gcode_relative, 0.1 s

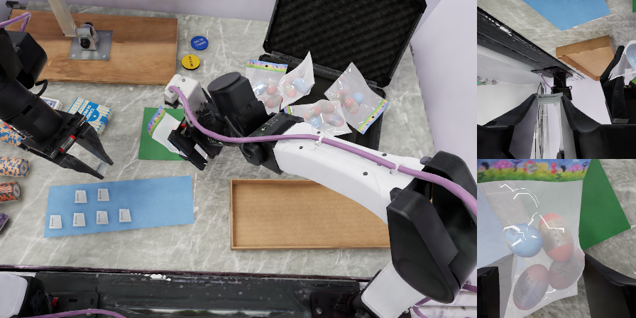R 326 46 93, 33 71 -63, 91 -42 1, 68. L 230 194 171, -22 -45 -87, 88 -48 3, 25. Camera 13 4 707, 41 -9 -91, 0 -100 9

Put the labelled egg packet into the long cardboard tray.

T1 G91 G1 X-12.2 Y-6.5 Z-0.1 A-0.2 B0.1 C1.4 S61.5
T2 G91 G1 X2.1 Y-11.3 Z1.6 A0.0 B0.3 C-0.3 S19.7
